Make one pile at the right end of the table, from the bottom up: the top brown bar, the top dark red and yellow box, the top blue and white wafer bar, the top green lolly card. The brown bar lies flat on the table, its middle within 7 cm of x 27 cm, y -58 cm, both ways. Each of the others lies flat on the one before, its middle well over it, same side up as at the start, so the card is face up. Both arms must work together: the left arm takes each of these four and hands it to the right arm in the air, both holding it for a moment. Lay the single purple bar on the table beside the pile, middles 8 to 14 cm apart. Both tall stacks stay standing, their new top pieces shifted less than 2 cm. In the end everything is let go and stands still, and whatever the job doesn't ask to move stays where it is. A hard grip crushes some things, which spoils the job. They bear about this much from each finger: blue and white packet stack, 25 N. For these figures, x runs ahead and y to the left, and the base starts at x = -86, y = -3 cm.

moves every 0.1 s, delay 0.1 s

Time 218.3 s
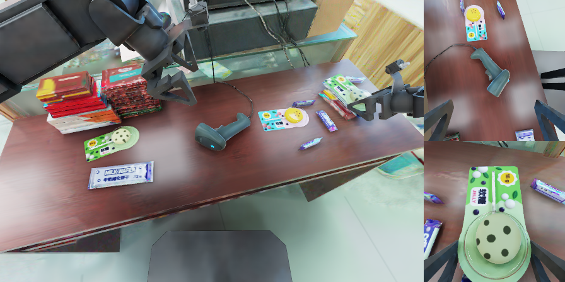C559 R613609352468570564590500544082e637554248 L491566325558582498502496400099e396533290

R498505498499499500519
R498504498499499499519
R498504498499499499514
R497503498
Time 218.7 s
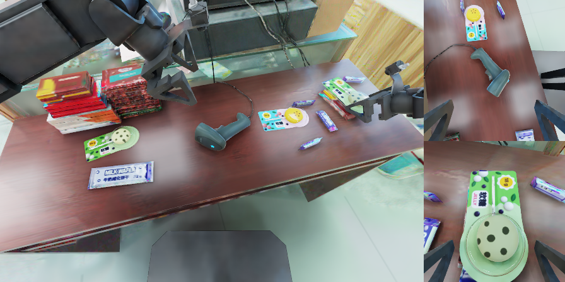C559 R613609352469570564589499545099e637555248 L491566325558582498502496400099e396533290

R497502499
R498501499
hold
hold
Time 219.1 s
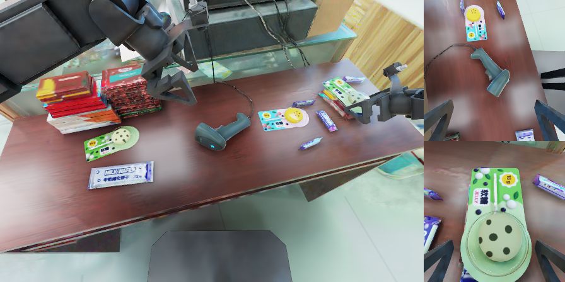C559 R612610352468571563589500545100e637554248 L491566325558582498502496400099e396533290

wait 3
R500493499
R500486498
R502471497
R506460494
R513445490
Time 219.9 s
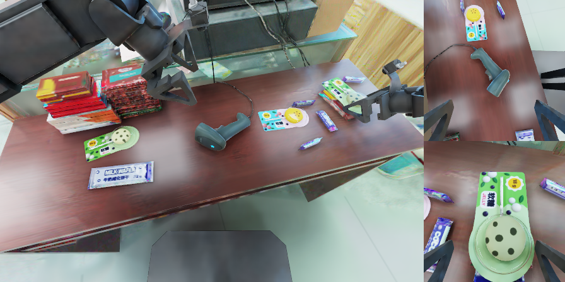C559 R610604350467572561589502546100e639551246 L491566325558582498502496400099e396533290

R513437487503500499500
R511443485503500499500
R510450486
R506466489
